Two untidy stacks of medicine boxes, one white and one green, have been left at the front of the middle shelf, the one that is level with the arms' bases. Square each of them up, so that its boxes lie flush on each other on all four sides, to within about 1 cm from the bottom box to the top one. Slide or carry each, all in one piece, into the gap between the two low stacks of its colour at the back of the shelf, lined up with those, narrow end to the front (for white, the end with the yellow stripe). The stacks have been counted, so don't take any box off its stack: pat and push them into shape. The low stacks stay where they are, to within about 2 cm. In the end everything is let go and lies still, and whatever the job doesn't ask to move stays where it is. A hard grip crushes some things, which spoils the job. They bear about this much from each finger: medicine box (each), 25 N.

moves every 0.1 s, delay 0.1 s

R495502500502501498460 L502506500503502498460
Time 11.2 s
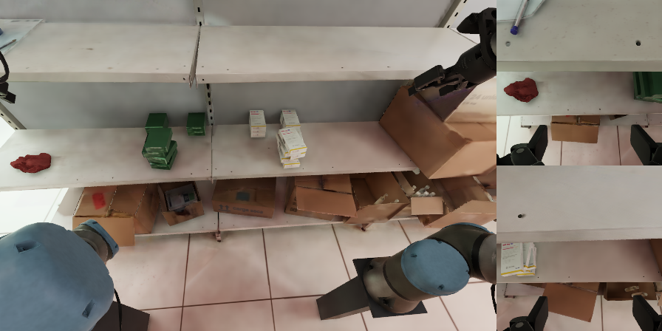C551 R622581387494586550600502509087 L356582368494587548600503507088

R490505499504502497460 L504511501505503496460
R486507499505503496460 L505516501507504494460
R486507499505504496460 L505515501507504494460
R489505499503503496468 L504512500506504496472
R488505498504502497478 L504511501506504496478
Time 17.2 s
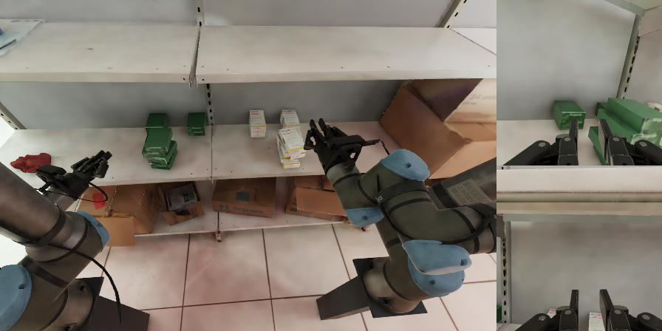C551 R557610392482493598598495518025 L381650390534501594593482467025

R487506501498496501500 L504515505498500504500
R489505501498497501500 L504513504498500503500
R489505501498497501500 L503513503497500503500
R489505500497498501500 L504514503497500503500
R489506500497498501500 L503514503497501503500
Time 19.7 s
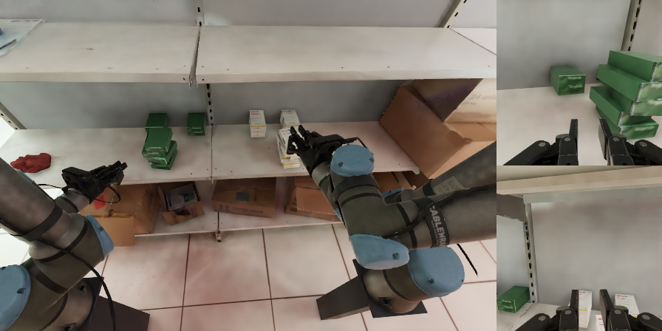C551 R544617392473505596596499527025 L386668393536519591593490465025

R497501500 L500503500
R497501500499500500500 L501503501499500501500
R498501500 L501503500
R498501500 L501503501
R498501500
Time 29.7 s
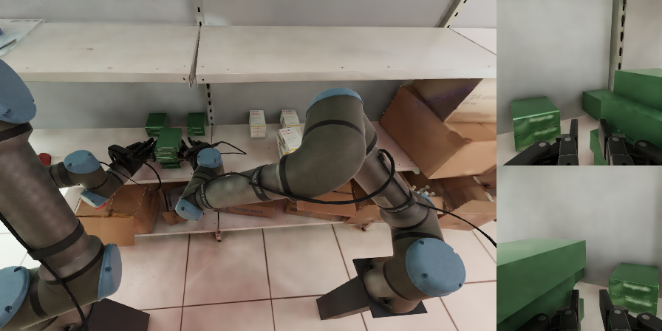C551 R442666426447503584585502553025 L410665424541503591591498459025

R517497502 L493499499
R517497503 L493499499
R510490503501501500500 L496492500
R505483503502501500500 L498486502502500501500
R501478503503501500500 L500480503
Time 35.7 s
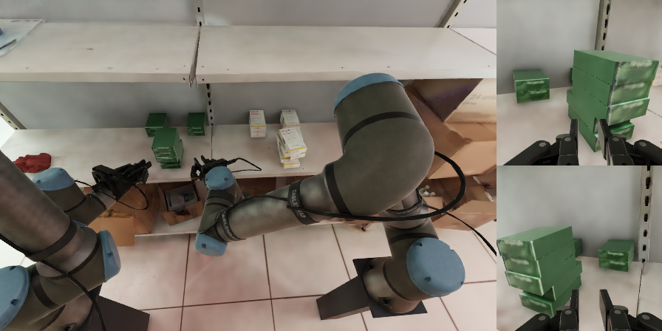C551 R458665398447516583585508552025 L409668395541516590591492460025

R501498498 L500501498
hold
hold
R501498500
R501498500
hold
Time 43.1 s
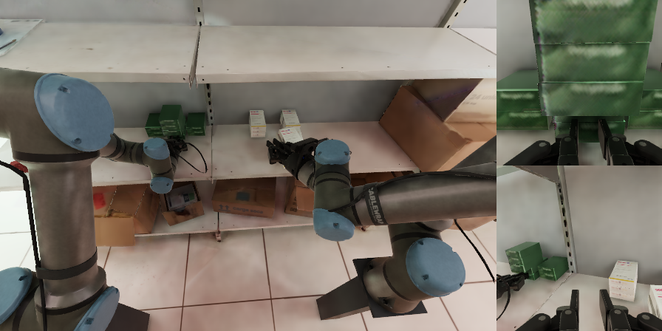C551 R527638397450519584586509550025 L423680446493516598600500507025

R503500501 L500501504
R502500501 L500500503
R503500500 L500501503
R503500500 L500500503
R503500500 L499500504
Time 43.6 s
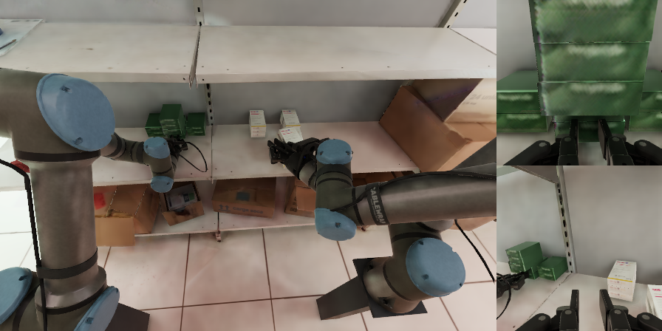C551 R528638397450519584586509550025 L423680447493516598600500507025

R503500501 L499500503
R503500501 L500500503
R503499501 L500500503
L500500503
hold
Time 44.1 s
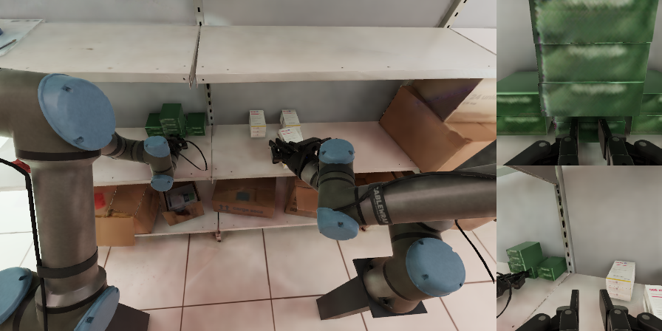C551 R529638397450519584586509550025 L423680448493516598600500507025

hold
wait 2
R506500500 L500500502
R512499500 L500500503
R517497500 L500499504
R516497500 L500499503
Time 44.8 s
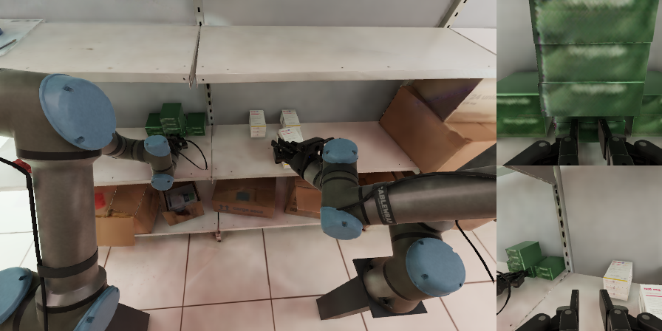C551 R533637397450519584586509550025 L423680449493516598600500507025

R516497500 L500499503
R514497500 L500499503
R515497501 L500500503
R515498501
R517498501 L500500501
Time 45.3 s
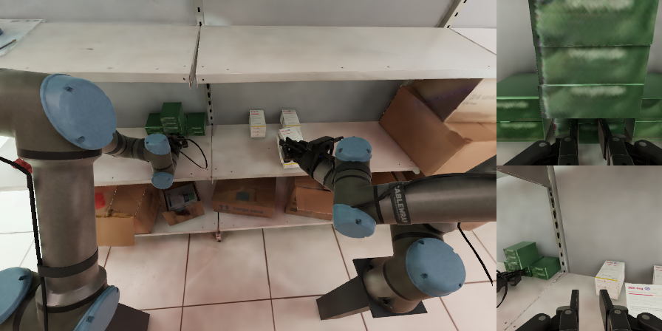C551 R540636397450519584586509550025 L423680450493516598600500507025

R516498500 L500500501
R516497500
R513498500 L500500501
R514498501
R515499501
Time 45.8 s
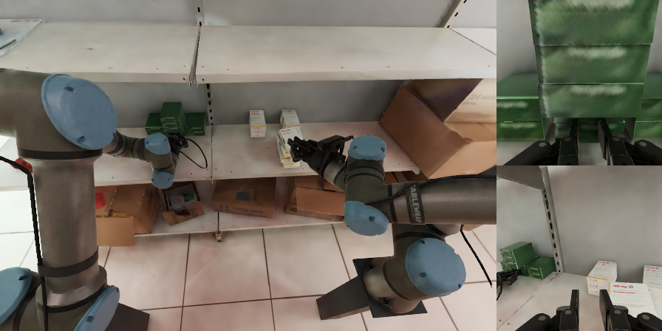C551 R546636397450519584586509550025 L423680451493516598600500507025

R517499501
R516499500
R516499500
R514499500
R515500501 L500500496
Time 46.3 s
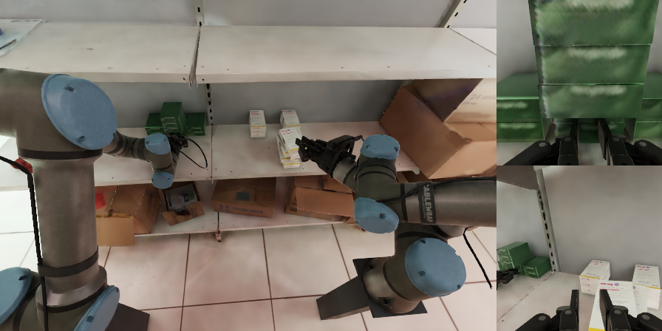C551 R553635398450519584586509550025 L423680451493516598600500507025

R515501501 L500499491
R517501501499501500500 L501499487
R516501501 L501497486
R516501501 L502497487
R514501501 L501497489
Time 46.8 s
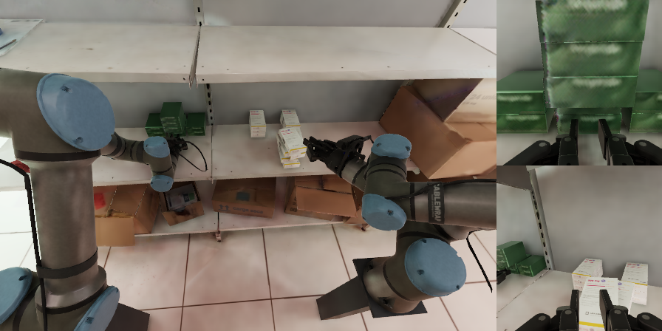C551 R560636398450520585587509549025 L423680446493517598600501507025

R513501500 L502497488
R514502501 L501498486
R516503501 L501497484
R516503502 L501497485
R514502501 L501497487
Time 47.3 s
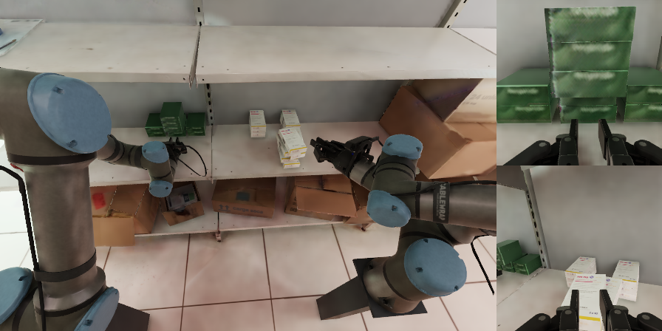C551 R567637398450520585587509549025 L424680440493516598600501507025

R514504501 L501492492502500500500
R514505501 L501486497504500500500
R515507502 L501482500505500500500
R515506502 L500482500504500500500
R513506501 L500484500504500500500
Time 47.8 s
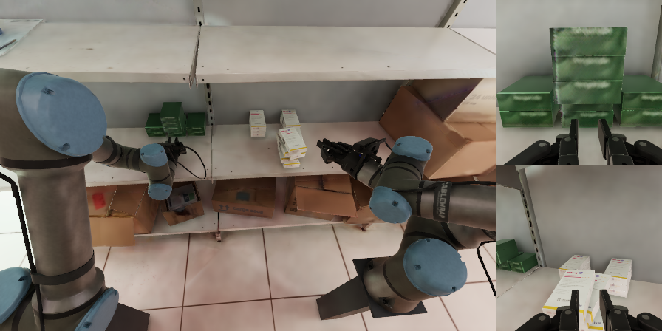C551 R574639399450520585587510549025 L424675438493512599600500507025

R512507501 L500483499504500500500
R511510502 L500483500504500500500
R512511503 L500481500504500500500
R512511502 L500482500504500500500
R511509502 L500484499504500501500
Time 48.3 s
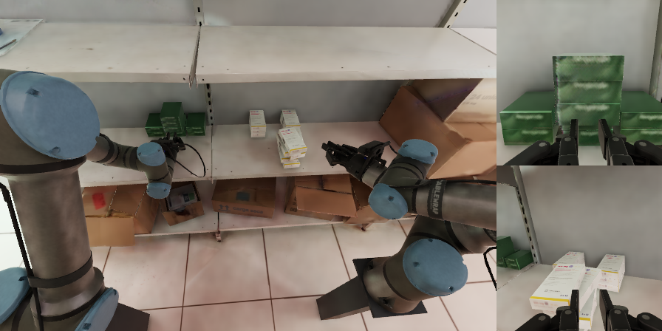C551 R579643400450520585587510549025 L424668438493506600600500507025

R509511502 L500490505
R507513502 L499495511
R507516502500501500500 L499498516
R507515502 L498499515
R507515503 L499499515
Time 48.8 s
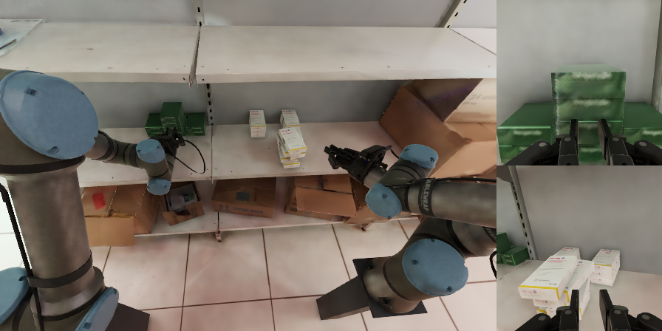C551 R583649400451519585587510548025 L424665443493504600600501507025

R507515503 L499499515
R507515503 L499500515
R506513502 L499500513
R504513502 L499500508
R503513502 L500500505
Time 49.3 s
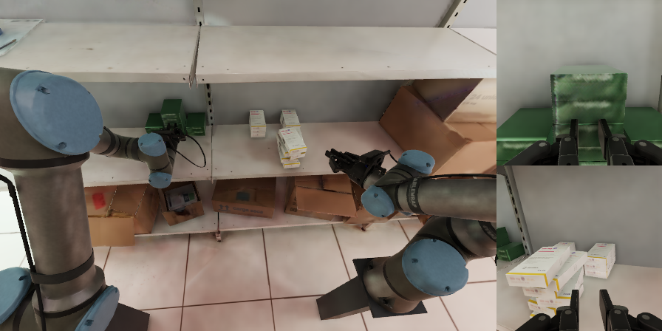C551 R586655402451519585587510548025 L423665449493504600600501507025

R502514502 L500500503
R502512502 L500500503
R501511501
R501510501 L499500502
R501508501499500500500
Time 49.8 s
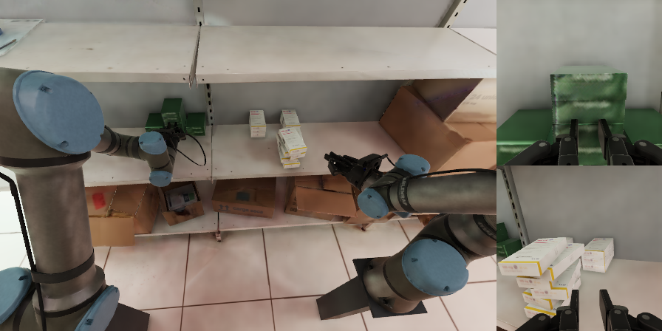C551 R586660402451519585587510548025 L423665450493504600600501507025

R500508501
R500507502 L500501500
R499507502 L500501500
R500506501 L500500501
R499505501
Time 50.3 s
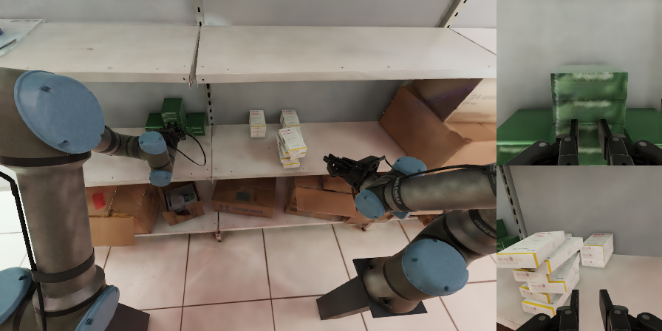C551 R587663403451520585587510548025 L423665450493504600600501507025

R500505501
R500505501
R500504501
R499504500
R499504500
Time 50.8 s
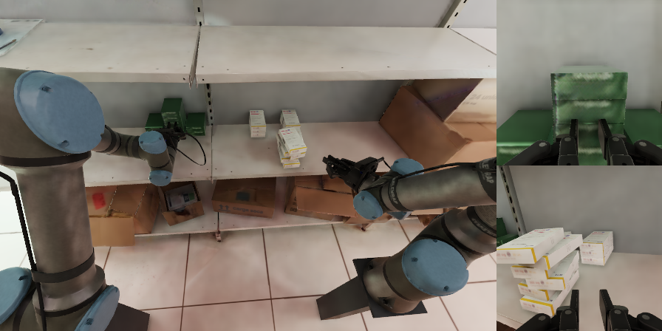C551 R587665403451520585587510548025 L423665451493504600600501507025

R500504500
R500503501
R500503501
R499503501
R499503501 L500500501
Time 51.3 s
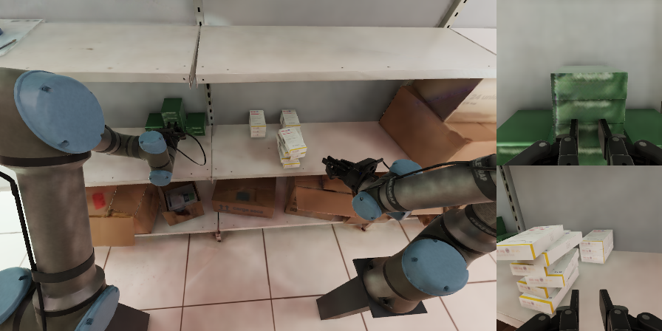C551 R587667403451520585587510548025 L423665451493504600600501507025

R500503501
R500503500
R500503500
R499503500
R499503501
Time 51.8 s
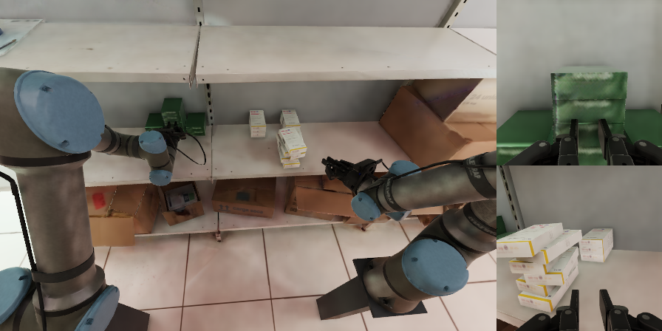C551 R587668403451520585587510548025 L423665451493504600600501507025

hold
hold
hold
hold
L502487483497501499500
L504474467493503499500
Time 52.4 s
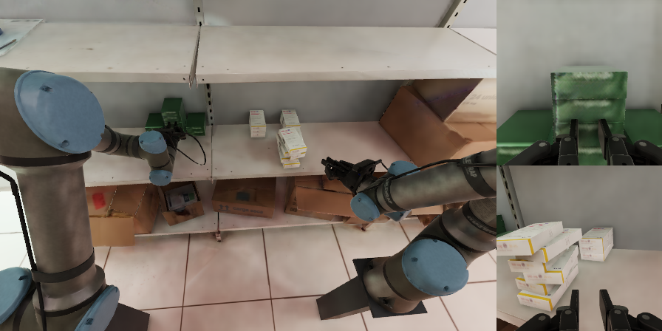C551 R586669403451520585587510548025 L423665450493505600600501507025

L506463454491504499500
L507462455491504500500
L506463454492503499500
L506463454492504499500
L504476470495502499500
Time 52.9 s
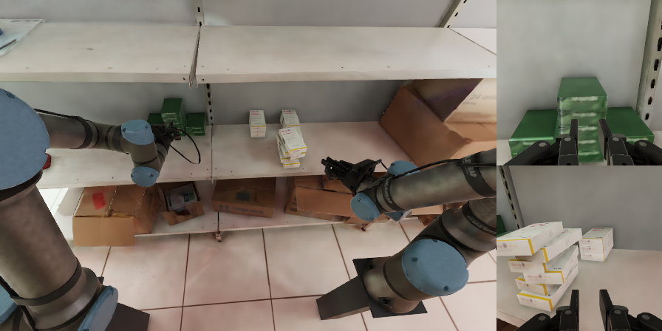C551 R586668404451520585587510548025 L425648429499519598600500501025

L502489487
hold
hold
hold
L510501501500501500500
L538506503500505499500
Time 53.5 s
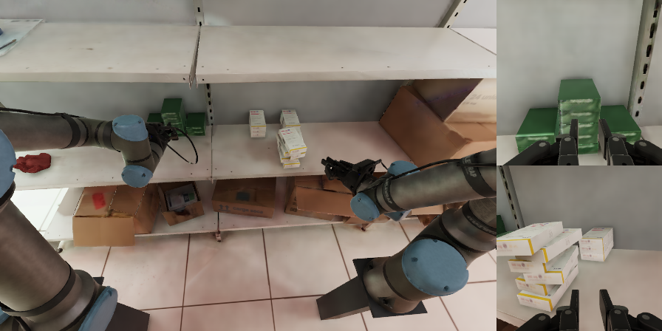C551 R586668404451520585587510548025 L426646426500521598600500500025

L579513504500509498500
L617521498500513496500
L645529485499515496500
L599521485499510497500
L604525472499510498500
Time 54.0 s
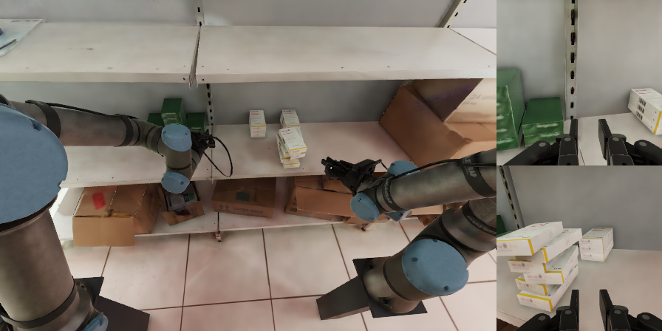C551 R586668404451520585587510548025 L475655423519521596598495482025

L611529458500511497500
L600526461500510497500
L583524458500509497500
L571522458500507498500
L573523455500508498500
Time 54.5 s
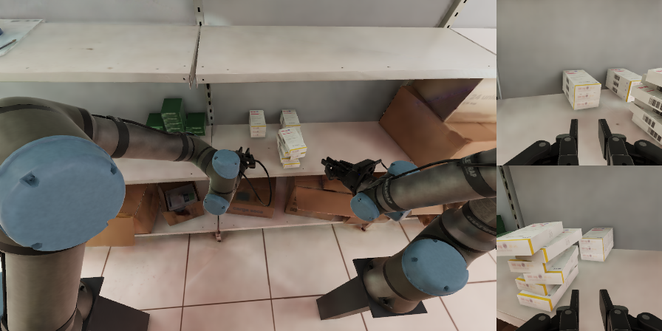C551 R586668404451520585587510548025 L515666405534520592594491468025

L531511479500503499500
L507502495
L500499500
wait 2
R499502505 L501501505
R497504511 L501503511
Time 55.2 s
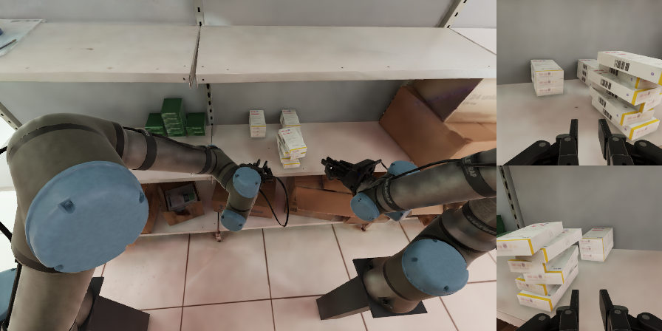C551 R586669404451520585587510548025 L523669400536520591593490465025

R495505515 L502505515
R495505515 L502506515500501501500
R495505514 L502506515
R496506514 L502506516
R496505514 L501506515500501500500
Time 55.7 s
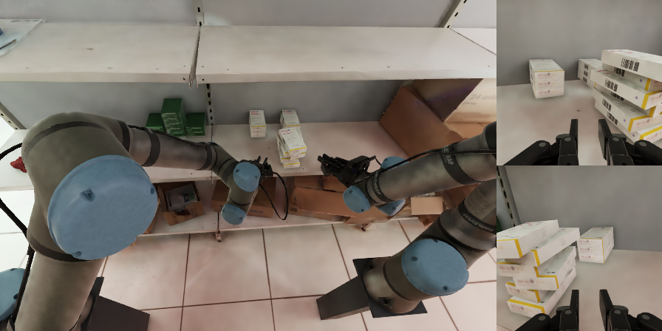C551 R584671411451520585587510548025 L524671406537520591593491464025

R496505515500499500500 L502506515
R497503510 L501504510
R497504509 L502504510
R497504510 L501505511
R495506515 L501506515499501500500
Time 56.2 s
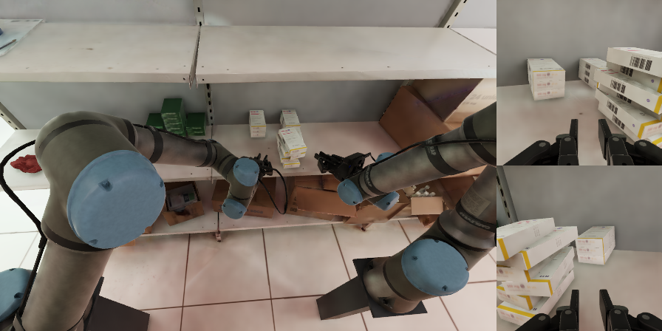C551 R582673416450520584587510549025 L525673412538520591593491464025

R496506515500499500500 L501506515
R495506515 L502506515
R496505514 L502506515
R495506514 L502506515
R496506514 L501506515500501500500
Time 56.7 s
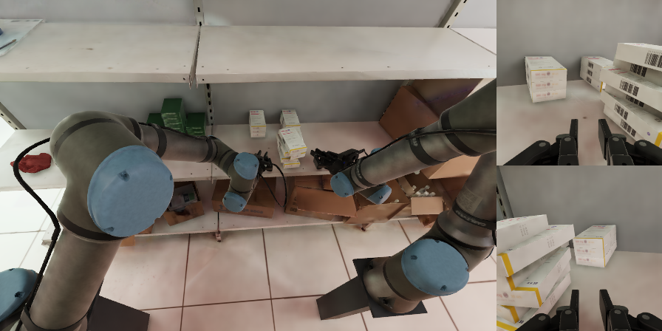C551 R580675423450520584586510549025 L525675419538521590592490463025

R498504510 L501504510
R498504509500499500500 L501504510
R497504510 L502504511
R495506514 L502506515
R496505515 L501506515500501500500
